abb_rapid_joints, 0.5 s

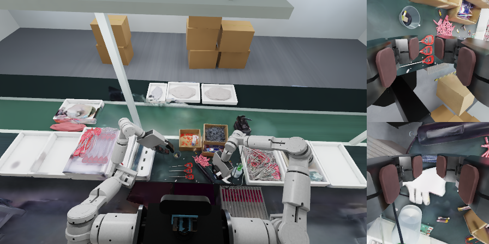R joints 9 70 136 84 -74 51 -66, 431 -262 53, 1 0 -100, 88 48 1, 34. L joints -133 -94 109 -99 -49 115 -53, 547 106 198, 3 -58 -81, 2 -81 58, 36. Camera -80 15 1358, 62 0 -78, 3 -100 2
T_ROB_R: MoveAbsJ [8.9,69.7,136.1,84.0,-74.4,50.8,-65.9], vmax, fine, tool0;
T_ROB_R: g_MoveTo 33.6;
T_ROB_L: MoveAbsJ [-133.2,-94.2,109.3,-98.5,-48.8,114.7,-53.4], vmax, fine, tool0;
T_ROB_L: g_MoveTo 36.3;

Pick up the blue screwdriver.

T_ROB_R: MoveAbsJ [8.9,69.7,136.1,84.0,-74.4,50.8,-65.8], vmax, fine, tool0;
T_ROB_R: g_MoveTo 33.7;
T_ROB_L: MoveAbsJ [-112.3,-101.1,112.3,-107.4,-44.3,95.4,-50.7], vmax, fine, tool0;
